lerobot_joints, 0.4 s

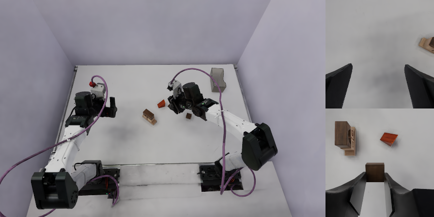R joints 32 82 55 -13 -11 -10, 320 -75 157, 54 57 -62, 73 -68 1, 29. L joints -1 59 41 -18 13 4, 310 263 168, 78 -25 -57, -25 -96 8, 91. Camera -166 18 952, 51 -4 -86, -4 -100 3
{"right_j1.pos": 32.1, "right_j2.pos": 81.5, "right_j3.pos": 55.4, "right_j4.pos": -13.0, "right_j5.pos": -11.2, "right_j6.pos": -9.7, "right_grip.pos": 32, "left_j1.pos": -1.3, "left_j2.pos": 59.4, "left_j3.pos": 41.3, "left_j4.pos": -17.8, "left_j5.pos": 13.4, "left_j6.pos": 3.6, "left_grip.pos": 100}

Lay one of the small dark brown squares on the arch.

{"right_j1.pos": 38.9, "right_j2.pos": 91.2, "right_j3.pos": 72.0, "right_j4.pos": -26.0, "right_j5.pos": -4.9, "right_j6.pos": -5.5, "right_grip.pos": 18, "left_j1.pos": -1.3, "left_j2.pos": 59.4, "left_j3.pos": 41.3, "left_j4.pos": -17.8, "left_j5.pos": 13.4, "left_j6.pos": 3.6, "left_grip.pos": 100}
